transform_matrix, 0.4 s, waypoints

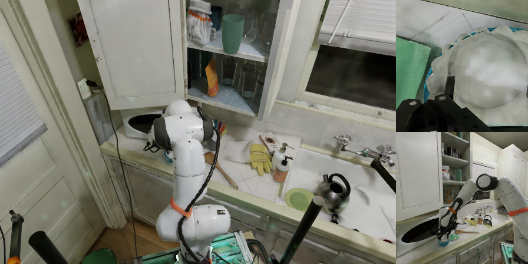R 614 -21 33, 6 -3 -100, 46 89 0, 71. Camera -440 91 1193, 71 -17 -68, -24 -97 0
matrix: -0.884 0.464 0.061 0.614 0.463 0.886 -0.032 -0.021 -0.069 0.000 -0.998 0.033; gripper: 0.071

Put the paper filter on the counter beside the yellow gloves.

matrix: -0.884 0.464 0.060 0.612 0.463 0.886 -0.032 -0.021 -0.067 0.000 -0.998 0.034; gripper: 0.088
